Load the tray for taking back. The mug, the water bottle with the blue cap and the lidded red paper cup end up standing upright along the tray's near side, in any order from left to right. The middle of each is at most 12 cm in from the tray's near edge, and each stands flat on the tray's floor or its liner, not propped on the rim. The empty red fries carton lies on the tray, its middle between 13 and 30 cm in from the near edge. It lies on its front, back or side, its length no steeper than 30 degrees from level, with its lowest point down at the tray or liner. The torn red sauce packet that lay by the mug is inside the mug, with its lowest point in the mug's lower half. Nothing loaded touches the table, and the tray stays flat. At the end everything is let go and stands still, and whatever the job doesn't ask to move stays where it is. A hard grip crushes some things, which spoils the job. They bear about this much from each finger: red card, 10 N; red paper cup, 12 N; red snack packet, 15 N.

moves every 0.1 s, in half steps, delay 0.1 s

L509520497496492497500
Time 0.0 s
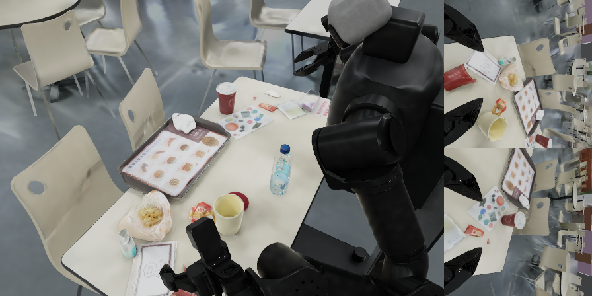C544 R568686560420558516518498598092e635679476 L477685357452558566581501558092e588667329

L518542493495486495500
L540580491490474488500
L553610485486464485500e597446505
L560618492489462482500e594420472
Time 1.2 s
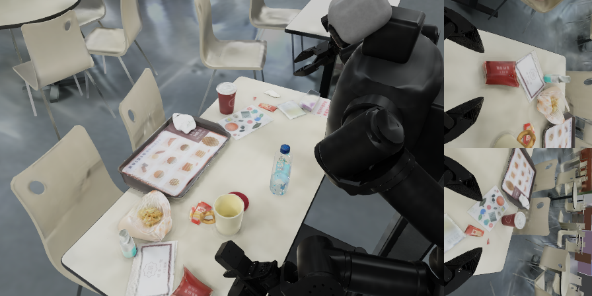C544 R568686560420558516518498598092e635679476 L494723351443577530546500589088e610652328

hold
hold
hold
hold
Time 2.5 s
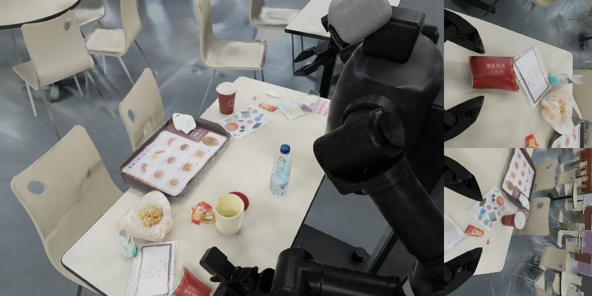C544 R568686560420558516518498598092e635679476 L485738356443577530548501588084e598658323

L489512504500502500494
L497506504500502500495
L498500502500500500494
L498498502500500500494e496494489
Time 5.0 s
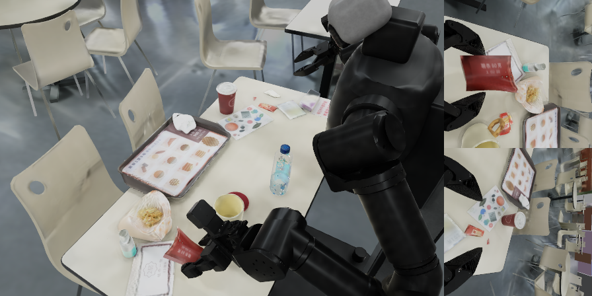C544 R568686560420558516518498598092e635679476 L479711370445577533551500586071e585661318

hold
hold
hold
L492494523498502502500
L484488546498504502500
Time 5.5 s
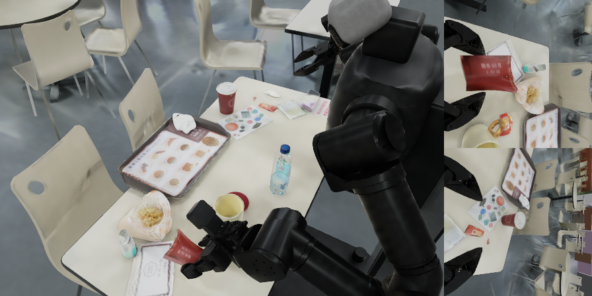C544 R568686560420558516518498598092e635679476 L479712370445577532550500586071e583662319

L471476596502510502500
L460472625502510502500e386568569
L453472650504512503500e367558574
L451478652502512502500
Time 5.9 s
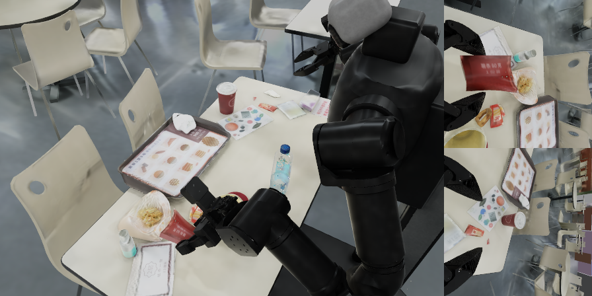C544 R568686560420558516518498598092e635679476 L474709388446577534554501584071e568671328

L451488650502512500500
L453494648502512500500
L457498649502512500500
L463498654502512500500
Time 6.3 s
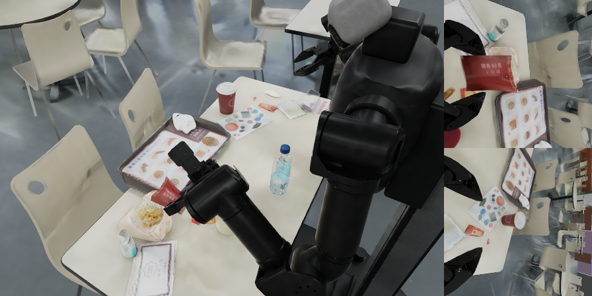C544 R568686560420558516518498598092e635679476 L464707416448577537560501580071e544676343

L461498653500510500500e410484584
L463498654500510500500e409472577
L460502645498512500500
L460500645500512500500
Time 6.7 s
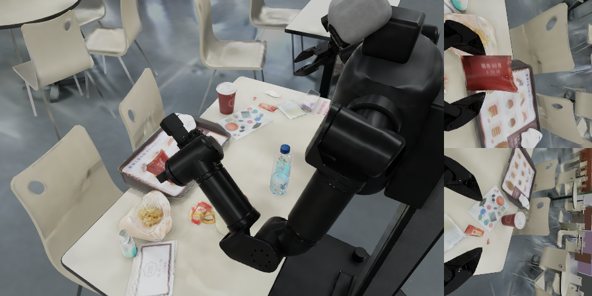C544 R568686560420558516518498598092e635679476 L456707445451577541565501576071e528673361

L462502648500510500500
L462510646500510500500
L468540636500510500500e445440582
L466566622498508502500e459438582
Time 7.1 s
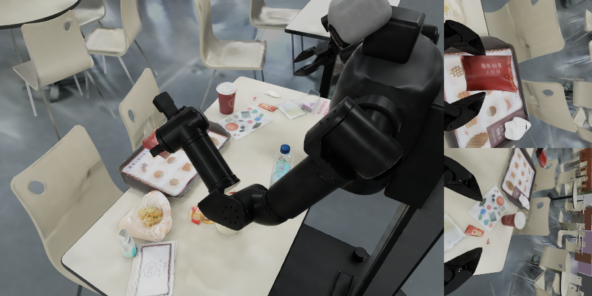C544 R568686560420558516518498598092e635679476 L448709474454576546569499572071e516664379

L475596583494506501500
L487602561496504501500
L492592531
L499578518
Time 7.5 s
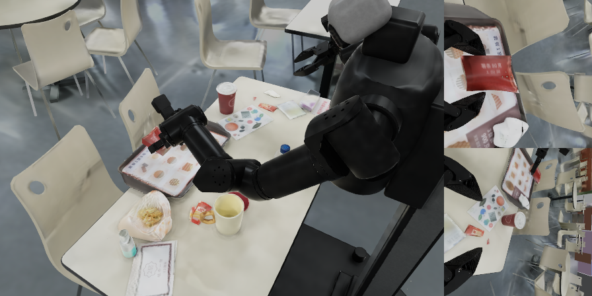C544 R568686560420558516518498598092e635679476 L443726491455576546572500570071e512656393

L497550508
L502536502
L500526500
L500522502
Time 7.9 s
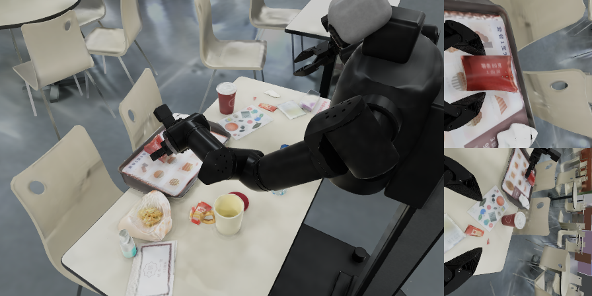C544 R568686560420558516518498598092e635679476 L442736493455576546572501570071e514654399

L500512502500500500516e493488507
L502504502500500500516e490488500
L495500495497502504514
L495500495498500502506
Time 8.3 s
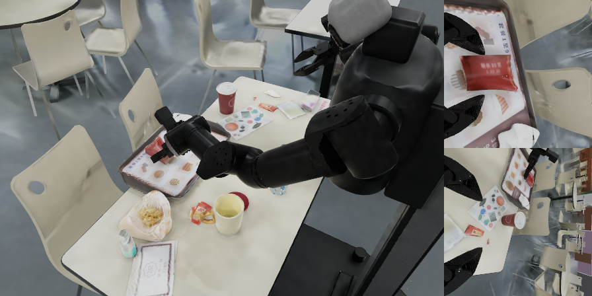C544 R568686560420558516518498598092e635679476 L443739493455577546572500570084e513652400

hold
hold
hold
hold
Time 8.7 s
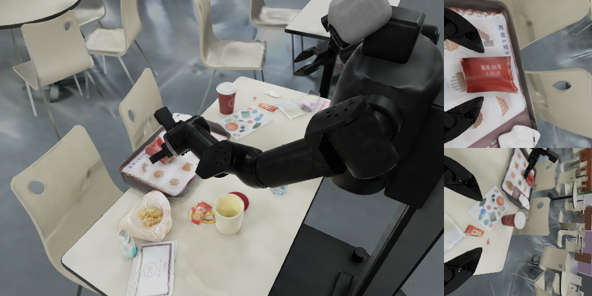C544 R568686560420558516518498598092e635679476 L442739493455577546572501570087e513653398

L505478495
L510454490
L517408483
L525378474
L536364460504506501500
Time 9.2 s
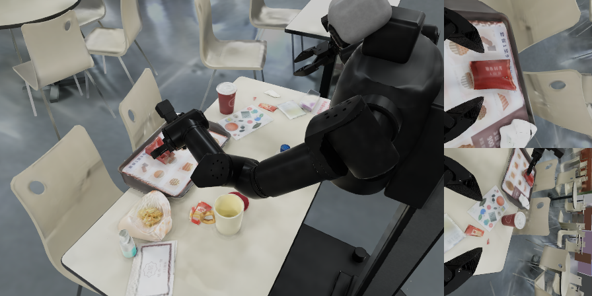C544 R568686560420558516518498598092e635679476 L446727489455578544571501570087e511655391

L546370445504510501500
L563402420502516500493
L576426406500520500493
L583462389498524500488
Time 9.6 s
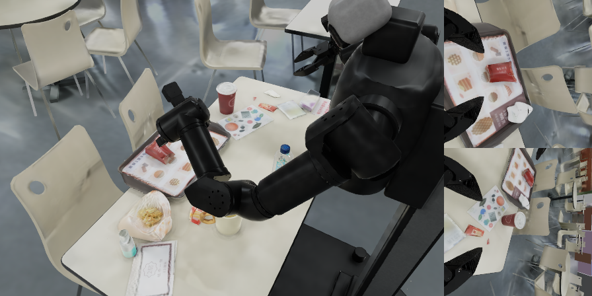C544 R568686560420558516518498598092e635679476 L458704477460578549578500563085e509659374

L587478387500526500491
L590492380496528499488
L592492380496528499491e508466351
L590492380496528499488e508442343
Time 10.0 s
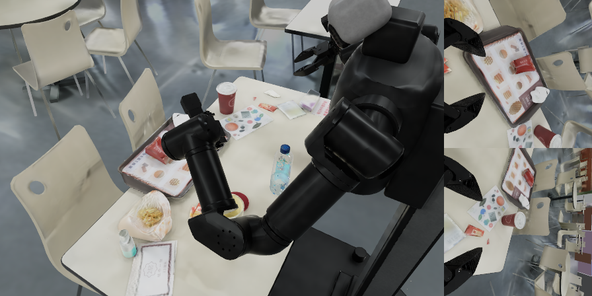C544 R568686560420558516518498598092e635679476 L477700455472579555588499547072e513660350

L593498376494528501491
L597504379494528501487
L595506379496528501491
L592516384494528501488e545350362
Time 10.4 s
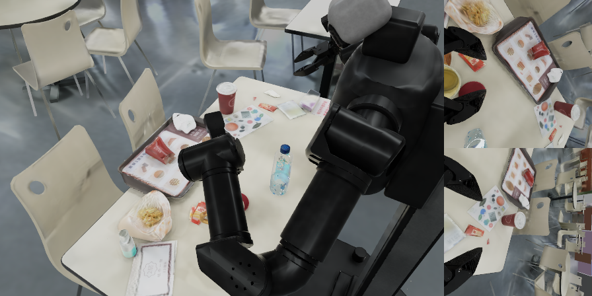C544 R568686560420558516518498598092e635679476 L495699432483580558596499529060e517646322

L591526388492528501492
L582532405492524499491
L576530414496522499494e619488434
L564524428496516497495e609494448
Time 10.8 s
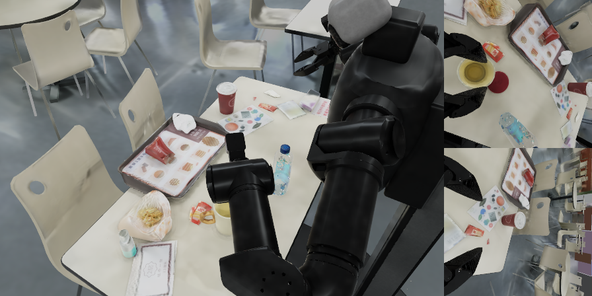C544 R568686560420558516518498598092e635679476 L509703415491581558599501513049e528628303

L547518441496510497500e580484463
L523508472
L509502494
hold
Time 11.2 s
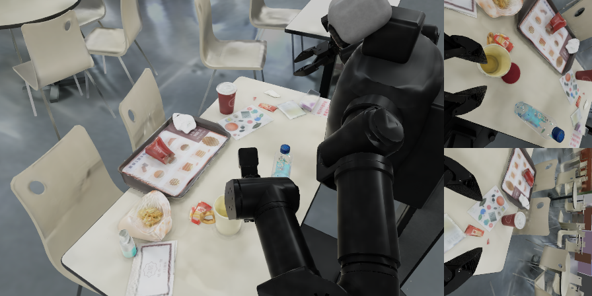C544 R568686560420558516518498598092e635679476 L516706406496582557600500507046e541627296

hold
L502512511
L504526521
L507546532498500500495
L507558542498500500495
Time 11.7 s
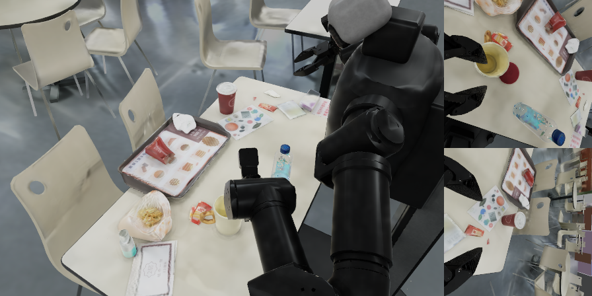C544 R568686560420558516518498598092e635679476 L516709410495582558600501508045e536627298

L504558533498502498489
L501554527498502498491
L502538523500500500490
L504522521500500498494
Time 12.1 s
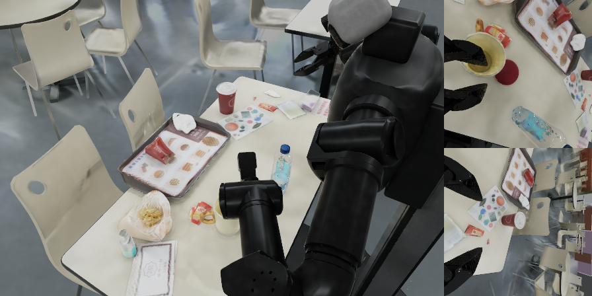C544 R568686560420558516518498598092e635679476 L516719416495582557600501507035e527632304

L502512511500500498466
L497504506500500500468
L500500500500500500477
L504502499500500498492
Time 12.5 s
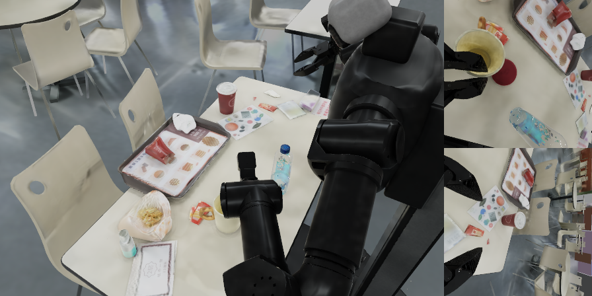C544 R568686560420558516518498598092e635679476 L516720418495582557600501507009e528637306

L505502497500500498492
L505504497498500500492
L505504497
hold
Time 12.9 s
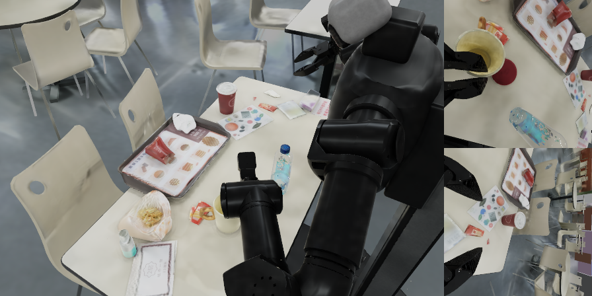C544 R568686560420558516518498598092e635679476 L516720418495582557600501507009e528637306

hold
hold
L502478498
L500456498
L479414517
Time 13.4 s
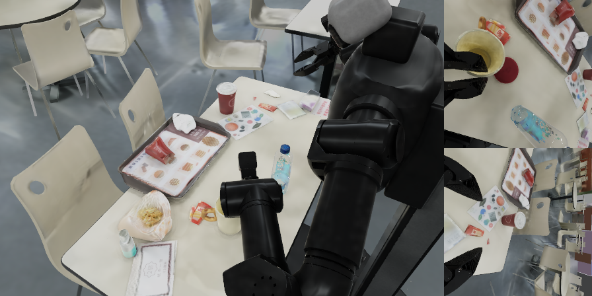C544 R568686560420558516518498598092e635679476 L518719417497583556600499507009e527637306

L458382533505500505492
L416406574507500507492
L383450601506500509492
L375478620505500505492
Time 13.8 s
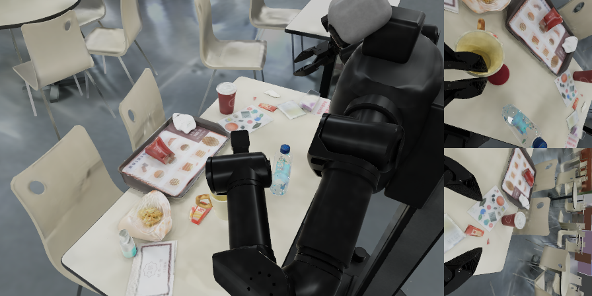C544 R568686560420558516518498598092e635679476 L510705423498584555600498507009e521639313

L380482625507500505492
L384486617505500505492
L387490610
L387492608
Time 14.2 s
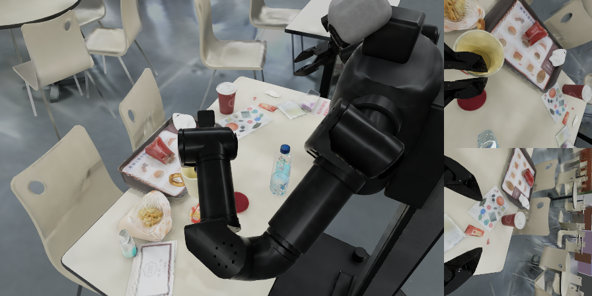C544 R568686560420558516518498598092e635679476 L488705444497583556600499507009e509649336

L390494606
L414520584
L434544561
L466556531
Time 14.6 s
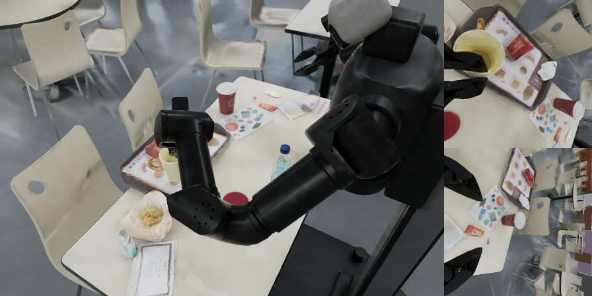C544 R568686560420558516518498598092e635679476 L468711462497582557600499507009e501648354

L485548514
L494530509
L495520507
L493506507502500500528
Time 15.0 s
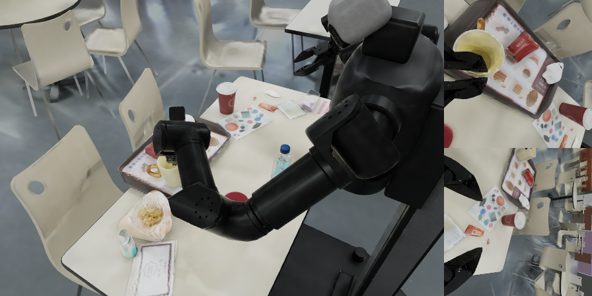C544 R568686560420558516518498598092e635679476 L467718464496582557600500507009e502650357

L498504502500500500528
L496500501500498502524
L493494503502498502510
L495492505
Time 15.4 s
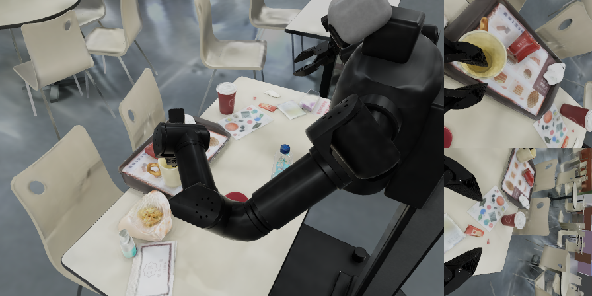C544 R568686560420558516518498598092e635679476 L467720464497583556600499507034e502651357

L495490507
L495492505
L497494504
L498496502
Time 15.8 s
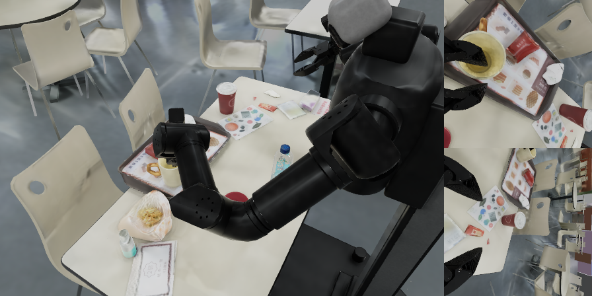C544 R568686560420558516518498598092e635679476 L467719464496582557600499507035e502651357

hold
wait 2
L500480490
L499462482
L499424461502502502500
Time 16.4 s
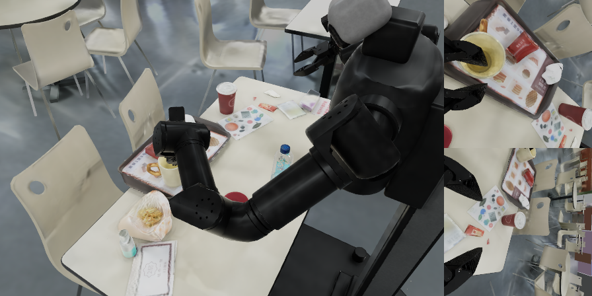C544 R568686560420558516518498598092e635679476 L467717463496582557600499507035e502650355

L500396445504502503500
L502412411520512503505
L510444386532520504505
L516498355531522499509
